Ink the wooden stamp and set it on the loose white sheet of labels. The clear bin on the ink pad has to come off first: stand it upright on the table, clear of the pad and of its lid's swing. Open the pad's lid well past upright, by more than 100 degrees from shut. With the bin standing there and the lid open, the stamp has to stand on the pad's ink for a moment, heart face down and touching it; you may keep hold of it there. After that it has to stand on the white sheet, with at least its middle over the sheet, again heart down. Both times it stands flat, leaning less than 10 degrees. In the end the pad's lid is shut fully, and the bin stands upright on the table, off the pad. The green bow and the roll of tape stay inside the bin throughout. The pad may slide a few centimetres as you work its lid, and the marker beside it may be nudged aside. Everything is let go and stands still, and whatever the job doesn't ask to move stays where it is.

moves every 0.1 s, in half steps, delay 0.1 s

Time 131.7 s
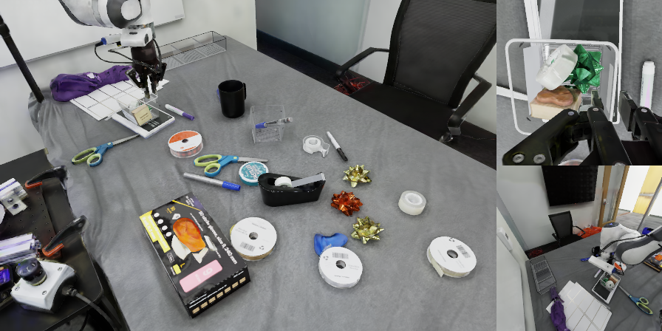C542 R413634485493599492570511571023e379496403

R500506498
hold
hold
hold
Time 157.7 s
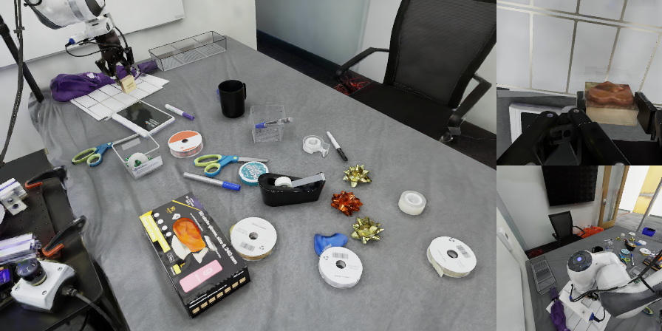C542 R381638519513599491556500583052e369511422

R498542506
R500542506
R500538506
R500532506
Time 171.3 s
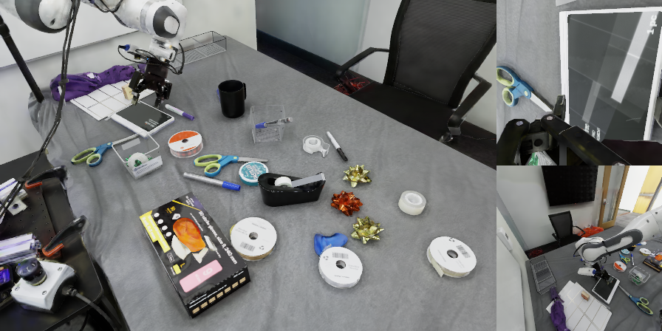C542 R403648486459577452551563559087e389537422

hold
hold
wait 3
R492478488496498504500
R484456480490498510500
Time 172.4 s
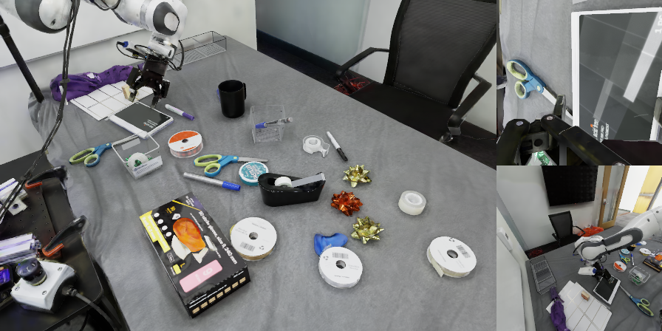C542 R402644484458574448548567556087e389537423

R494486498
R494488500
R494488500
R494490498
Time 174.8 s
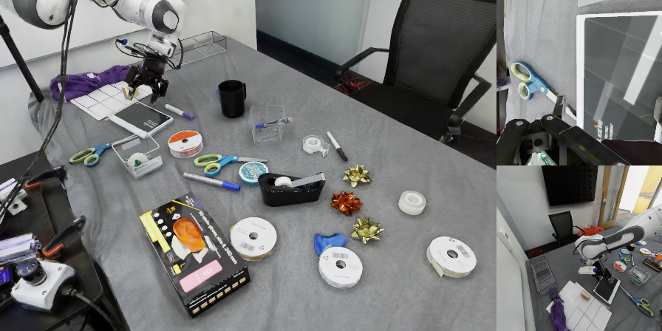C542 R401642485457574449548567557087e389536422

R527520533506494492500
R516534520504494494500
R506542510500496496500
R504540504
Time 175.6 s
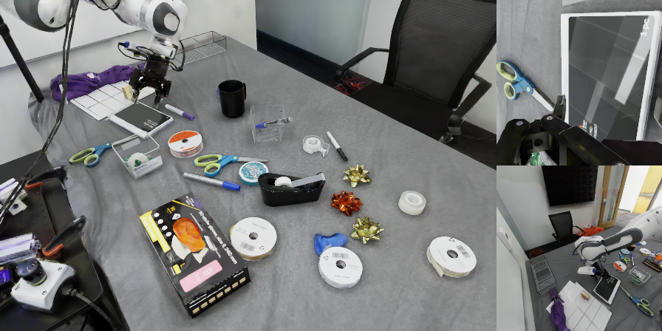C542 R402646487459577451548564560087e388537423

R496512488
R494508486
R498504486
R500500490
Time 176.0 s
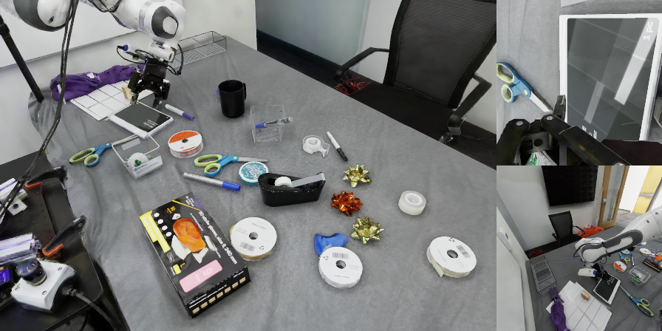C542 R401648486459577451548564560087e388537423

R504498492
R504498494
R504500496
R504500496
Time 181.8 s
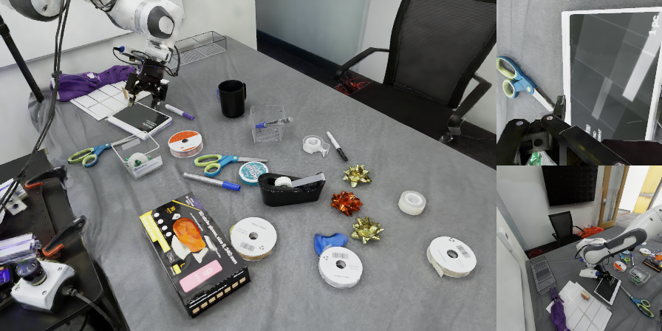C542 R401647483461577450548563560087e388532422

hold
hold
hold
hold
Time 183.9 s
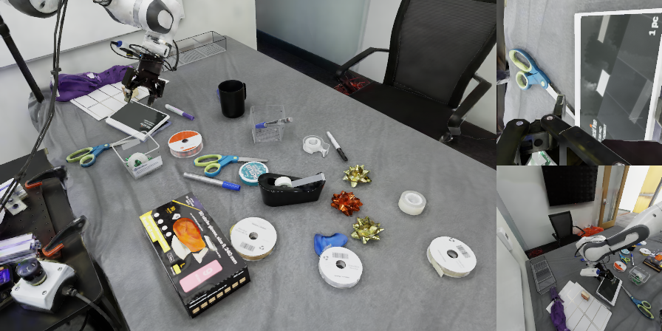C542 R399642481460575447546566559087e388530421

hold
R502504502
R502504502
R502504502
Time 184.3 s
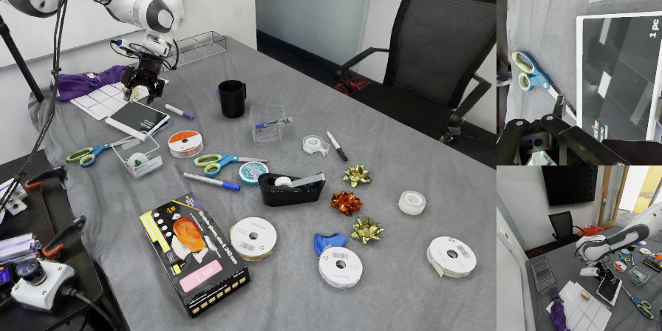C542 R399642481459575448546566559087e388531421

R502504502
R502504502
R502504502
R500504502
R500504502
R500504502
R500504502
R500504502
R500504502
R500502502
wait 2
R514500518498496502500
R527496533496494504500
R525510531496494504500
R522526524496494504500
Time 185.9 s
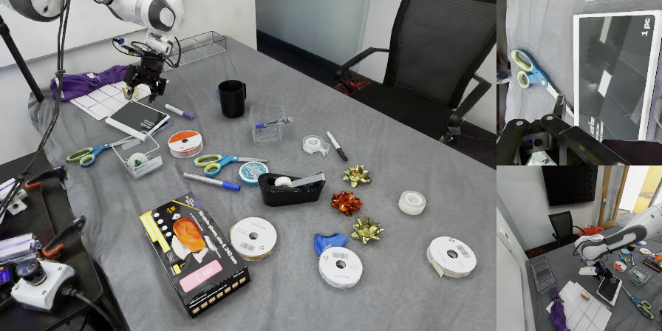C542 R401641484459574446545567559087e387535423

R506532504496496502500
R498528486
R492514476
R493502472
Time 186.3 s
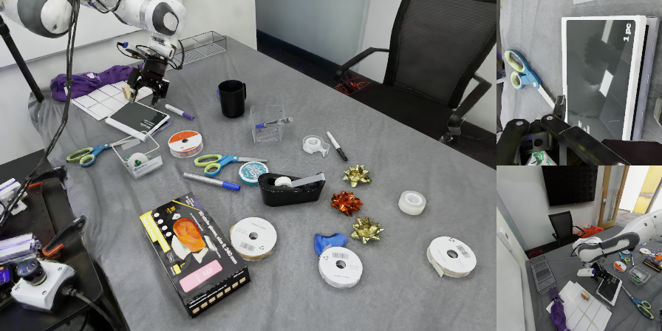C542 R401645485459573445544568558087e386541425

R493496472
R495494474
R495488472
R495486470
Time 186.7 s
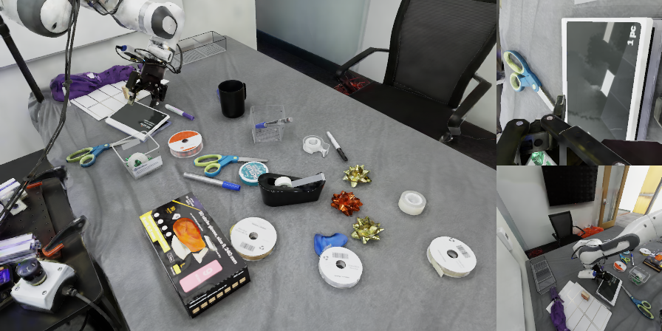C542 R399647484459572445543569558087e386541425

R493486466
R493486466
R493486470
R495484474
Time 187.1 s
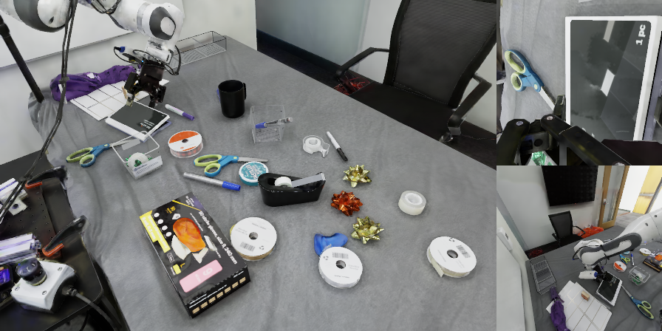C542 R399647482459573445543569559087e386538424

R496486476
R496486478
R496488480
R496488480
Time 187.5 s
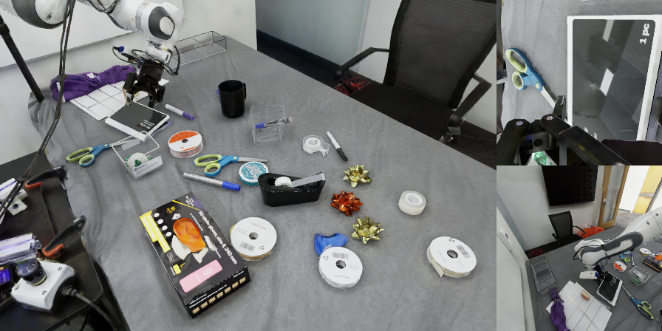C542 R398647482460573445543569559087e387536424

R496490482
R492494482
R488502486
R486508490
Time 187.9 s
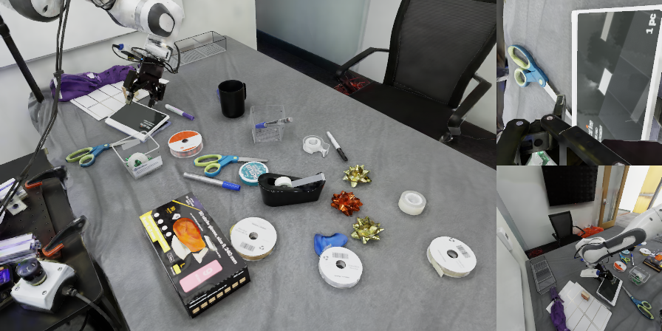C542 R399644480460574445544568559087e387533423

R490508496
R496506500
hold
R504500502
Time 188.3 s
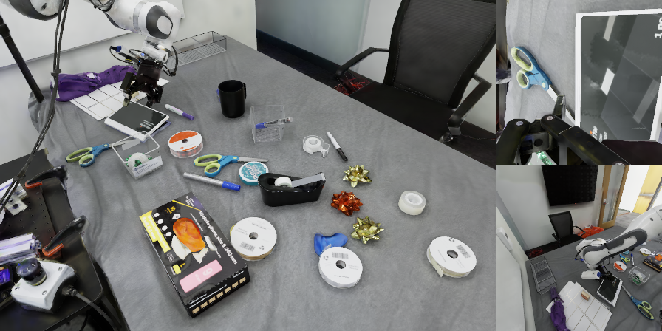C542 R397645479460573445543569559087e387532422

R504500502
R502490498498498502500
R500480496496498504500
R498470492494498506500
R496460490492496506500
R496456488492496506500
R494454488492496508500
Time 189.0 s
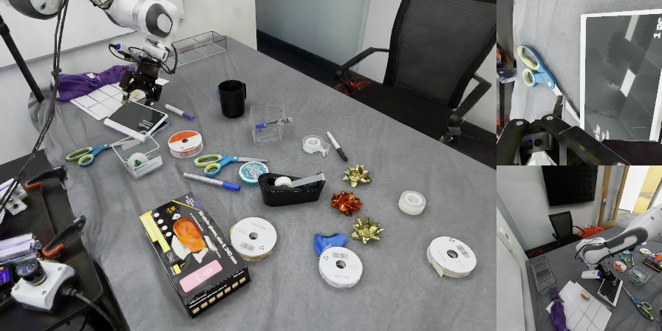C542 R397643478459571443542570557087e387531422

R502478498496498504500
R506500506502498500500
R508510510
R510520510504498498500
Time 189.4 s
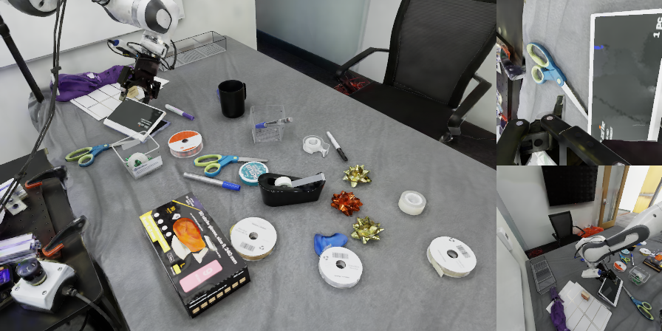C542 R397640478459570442541571557087e387530422

R510526510506498498500
R508532508506498496500
R508530504
R504526496
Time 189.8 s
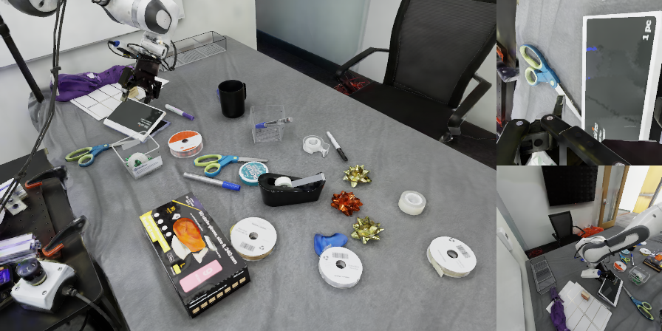C542 R397642479460572444542569559087e387530422

R500522490
R498520486
R498516484
R502510486
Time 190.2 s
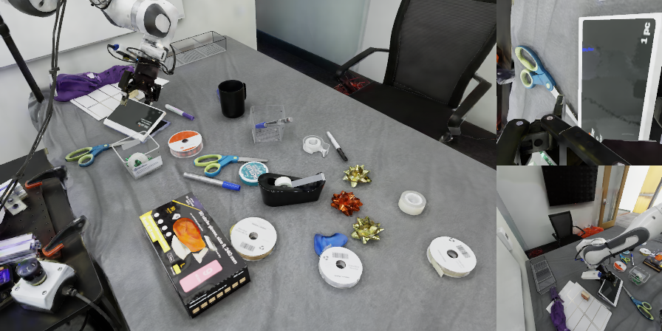C542 R396644478460573444542569559087e387530422

R504504490
R506500494
R506498496
R506498496
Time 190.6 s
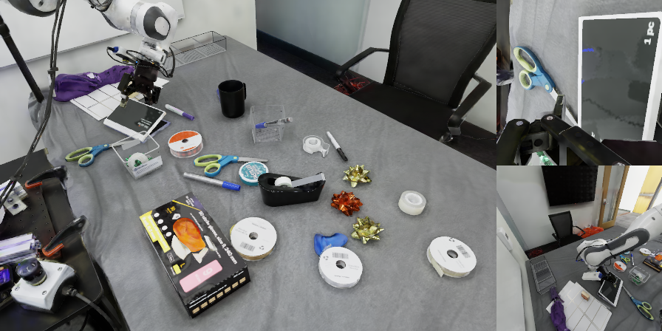C542 R396645477460572444542569559087e387530422

R506500496
R504502496
hold
hold
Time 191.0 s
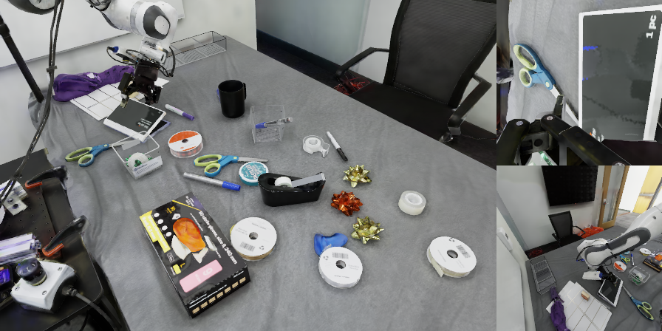C542 R396645477460573444543568559087e387529421

hold
hold
hold
hold
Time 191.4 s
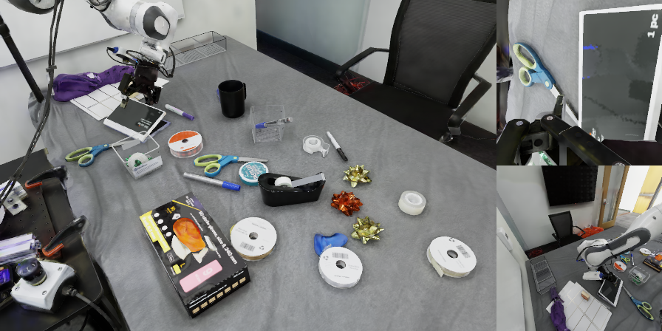C542 R396645477461573444542569559087e387529421

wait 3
R500484500498500504500
R498470500494498506500
R496456496492498508500
R492446494490498508500
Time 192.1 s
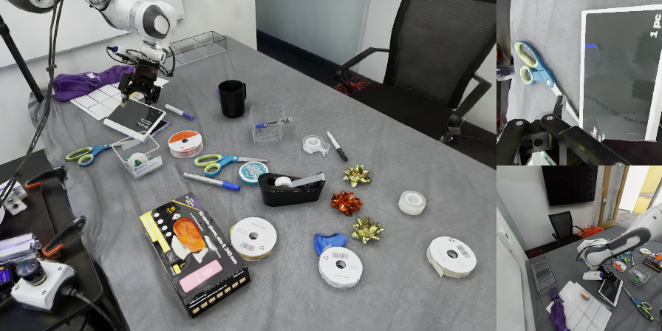C542 R396644476461572443541569559087e387529421

R488444490496500504500
R484442486502500500500
R474442475508502498500
R469442465512502494500
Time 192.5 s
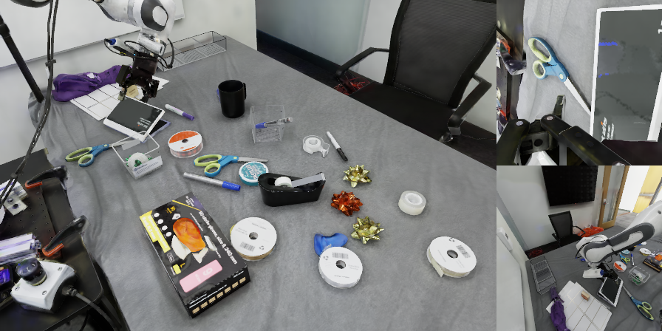C542 R397637476462572442541570559087e386525420

R461442453518504492500
R453442443522504490500
R443444429524506488500
R436448419526506487500
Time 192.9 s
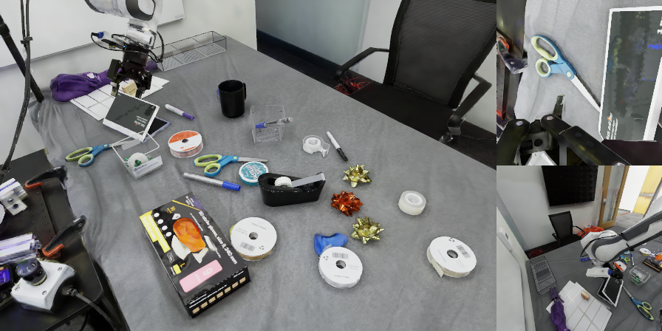C542 R394631473468579448544561566087e382510414

R428458407528506485500
R424466398530506483500
R438474417522506486500
R440486415522504486500
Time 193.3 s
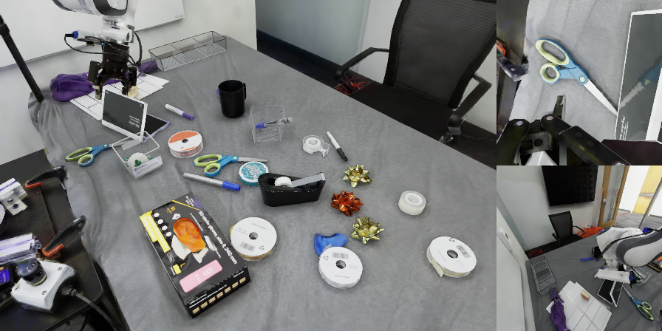C542 R388626463475588460549547573087e374492401

R440498419526504485500
R445504433524504488500
R443516429524504486500
R445522429526504485500
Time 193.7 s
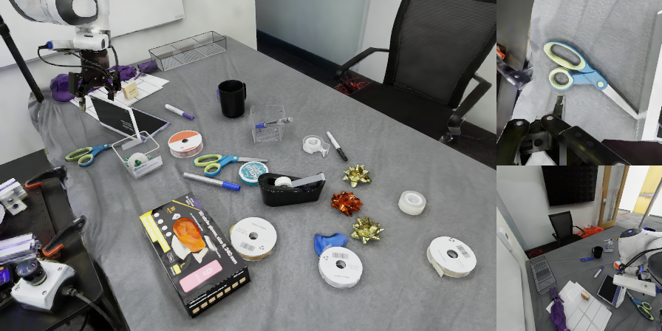C542 R381627453482594471552534578087e364482391

R457478471520504488500
R466428509512504494500
R489412556510506500500
R504418584512504506500
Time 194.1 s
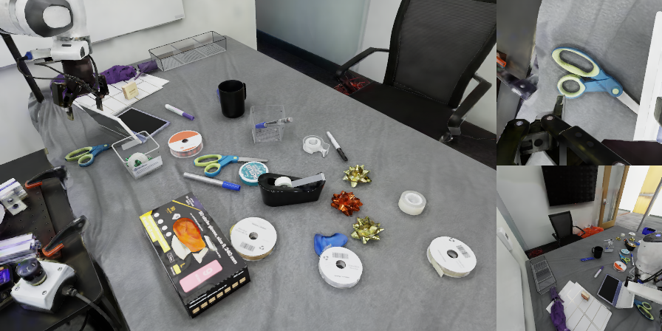C542 R376626448487597480554524581087e356477384

R510440588510504510500
R516466594510504516500
R520486600510504520500
R524498605510504522500
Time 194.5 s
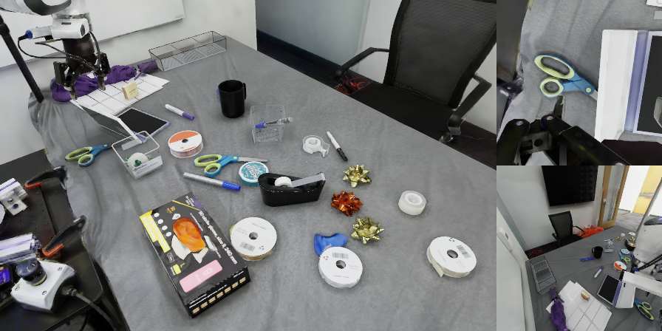C542 R378617459487598487555518582087e354476382

R528508609512506524500
R530510613511506526500
R530510615511506526500
R530510617511504526500
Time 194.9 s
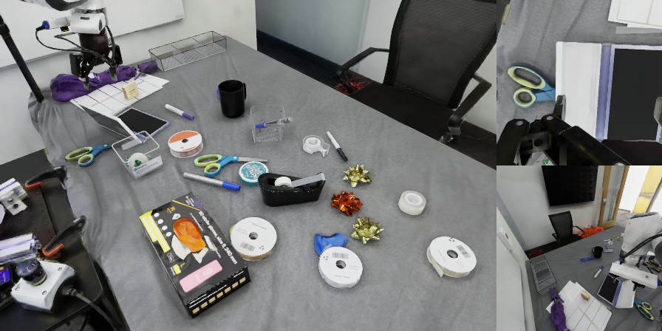C542 R384616472481598495554515583087e361479388

R528508617511504526500
R528508617513504526500
R528510617513504526500
R528512617513504526500
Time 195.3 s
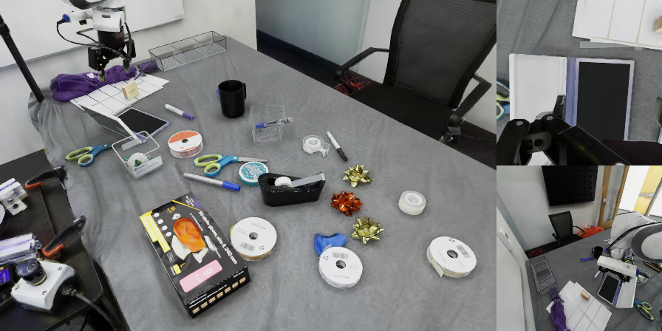C542 R389617486475597502554513583087e369485394

R526512617513504526500
R518526608519506532500
R512538600527506539500
R502548582533506545500
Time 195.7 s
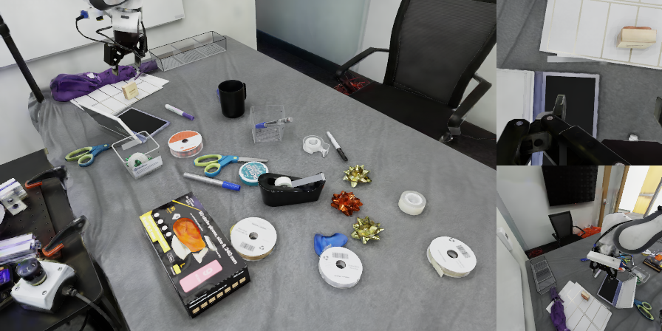C542 R394619499467594510554510584087e377493399

R499554570537508545500
R495556560539510543500
R491550554535510539500
R491538550531510535500
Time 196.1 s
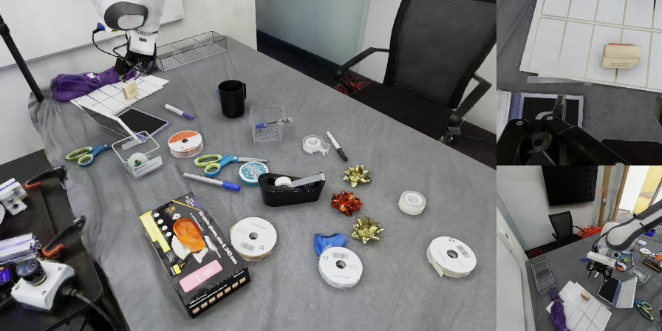C542 R394628505452584524553506584087e388502401

R491520546523508526500
R493510546522508522500
R495504546520508520500
R495502544518508520500
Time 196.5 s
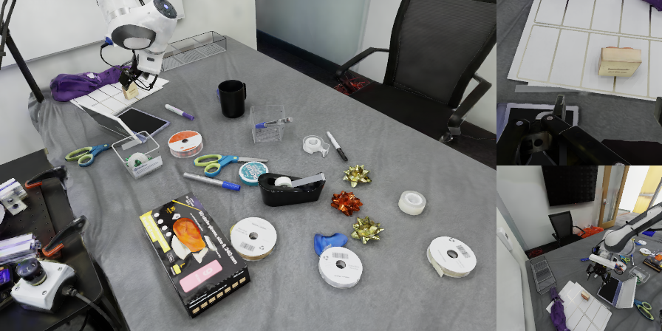C542 R393634506444576533554503584087e396509399

R497504540518508520500
R499506538518508520500
R499506538518510520500
R501504536516510518500
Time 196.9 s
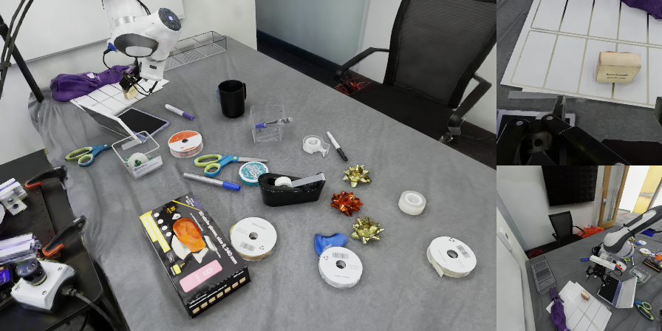C542 R392636508441571537554501584087e399513399

R503496536514510516500
R503490534510508514500
R503484534508508512500
R503482532506508510500
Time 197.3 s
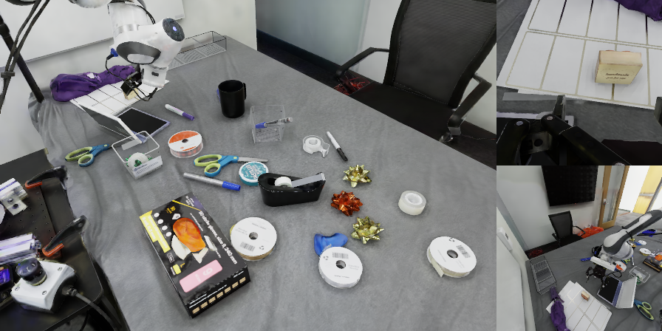C542 R392638508439568540555500584087e402516398

R503482532506508510500
R504486524506506510500
R504494514504504508500
R502498506
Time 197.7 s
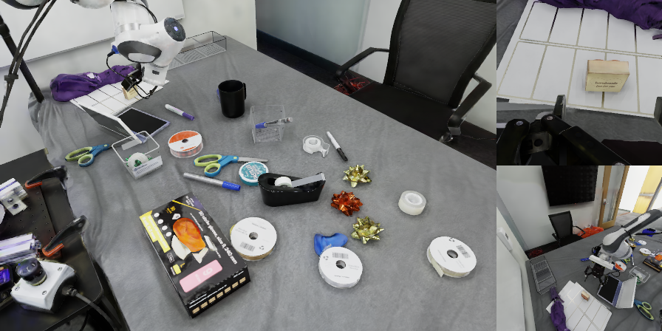C542 R392636512438565543557499582087e402517398

hold
R496498498
R496496498
R496496498
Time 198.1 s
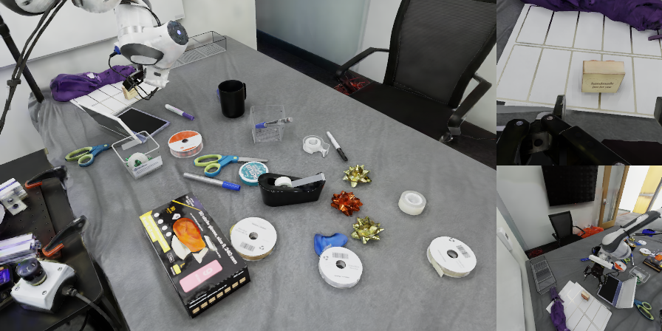C542 R393636513437564545558500582087e404519398

R498498498
R500500496
R500500496
hold
hold
R500500496
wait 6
R500500496
R498502496
R498502496
R498502498
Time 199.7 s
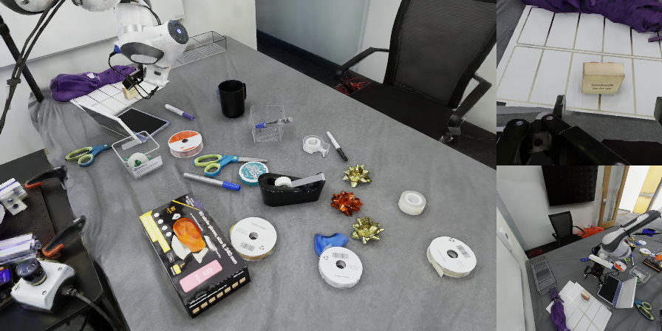C542 R392636513437564544557500582087e403519398

hold
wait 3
R484518512
R470532523
R463542531
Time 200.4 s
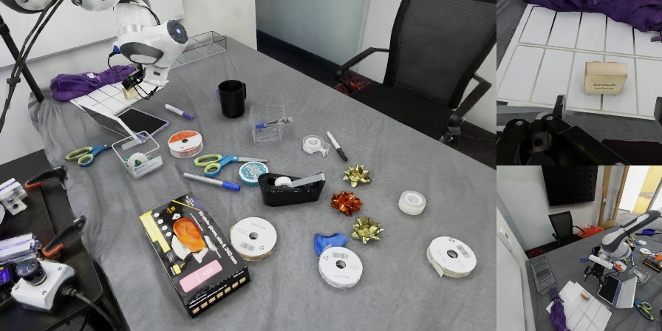C542 R391636512436564543557500582087e403519398

R463546537
R471546539
R481542538
R493532534502506500500
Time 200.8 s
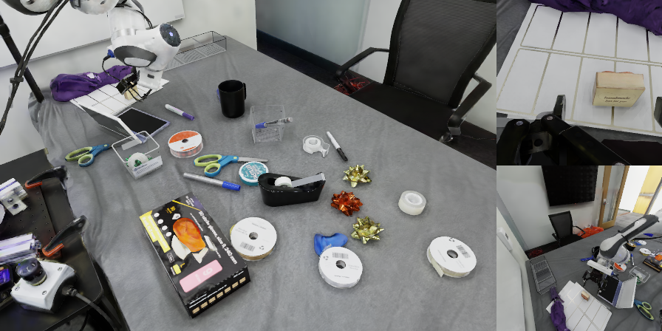C542 R384641514436565541555501584087e402520402

R499528534502506500500
R501526534504506500500
R499526534504506502500
R497528534504506502500
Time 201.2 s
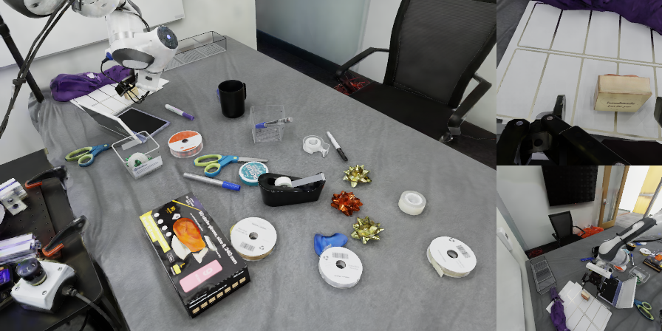C542 R383643515436565541555501584087e401522404

R497528534504506502500
R497528534504506502500
R499524532504506502500
R503520528504506500500
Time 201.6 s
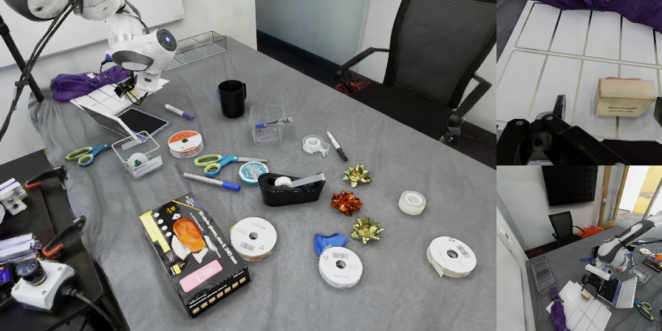C542 R381645517436565541555501584087e401524405

R507518526504506500500
R509516526504506500500
R508514524504506502500
R508514524504506502500
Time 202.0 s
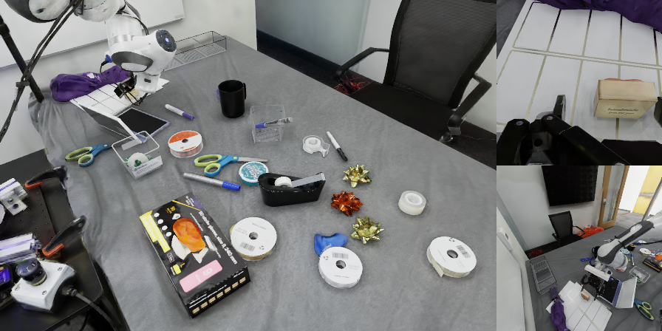C542 R381646517436565541555501584087e401525405

R506514522502506502500
R502510516
R500504512
R498498506
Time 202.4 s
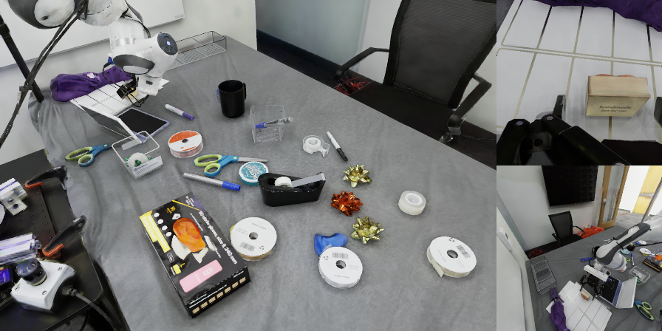C542 R382648520437565543557501582087e402527406

R500494502
R500492500
R500494498
R500496496
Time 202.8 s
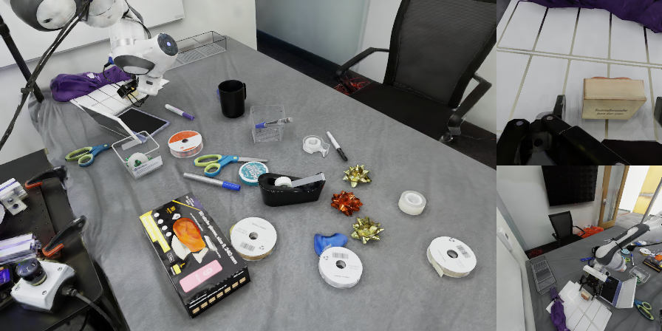C542 R382648521437564544557500582087e402528406

R500496494
R500498494
R500498494
R500498494
R500498494
R500498494
R500498494
R498498494
R496498494
R496496496
R498496496
R500496498
hold
